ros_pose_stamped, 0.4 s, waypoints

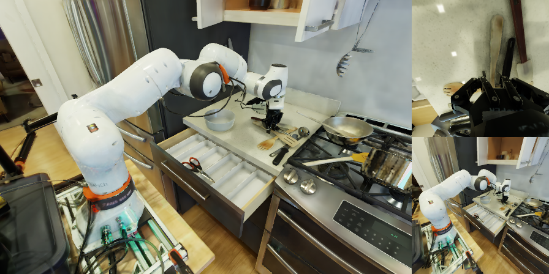R 797 -42 23, 6 -1 -100, 99 -12 6, 34. Camera -47 -517 627, 52 63 -58, 76 -65 -3
pose: {position: {x: 0.7975, y: -0.0425, z: 0.0229}, orientation: {x: 0.748, y: 0.663, z: 0.019, w: 0.024}}
gripper: {position: 0.0340}

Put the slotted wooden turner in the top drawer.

pose: {position: {x: 0.8046, y: -0.0444, z: 0.0117}, orientation: {x: 0.749, y: 0.661, z: 0.024, w: 0.027}}
gripper: {position: 0.0348}
